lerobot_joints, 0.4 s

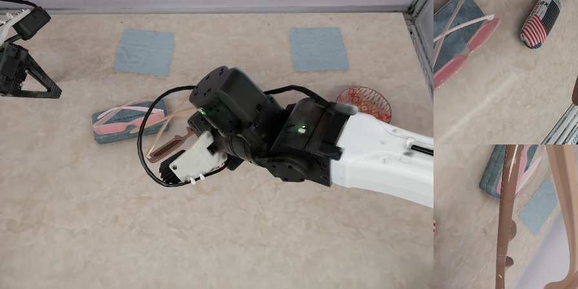R joints 59 104 86 -30 15 -83, 294 -2 193, 56 41 -72, 48 55 69, 3. L joints -8 102 98 -77 41 12, 336 239 233, 2 -66 -75, -41 -69 59, 5. Camera 1 -11 701, 45 -2 -89, -2 -100 1
{"right_j1.pos": 59.0, "right_j2.pos": 103.5, "right_j3.pos": 85.5, "right_j4.pos": -29.7, "right_j5.pos": 15.4, "right_j6.pos": -82.6, "right_grip.pos": 3, "left_j1.pos": -8.5, "left_j2.pos": 101.9, "left_j3.pos": 98.0, "left_j4.pos": -76.9, "left_j5.pos": 40.6, "left_j6.pos": 12.2, "left_grip.pos": 5}

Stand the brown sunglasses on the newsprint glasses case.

{"right_j1.pos": 49.3, "right_j2.pos": 110.6, "right_j3.pos": 98.7, "right_j4.pos": -60.2, "right_j5.pos": 9.3, "right_j6.pos": -57.3, "right_grip.pos": 0, "left_j1.pos": -8.3, "left_j2.pos": 100.6, "left_j3.pos": 97.5, "left_j4.pos": -76.1, "left_j5.pos": 39.3, "left_j6.pos": 12.0, "left_grip.pos": 4}
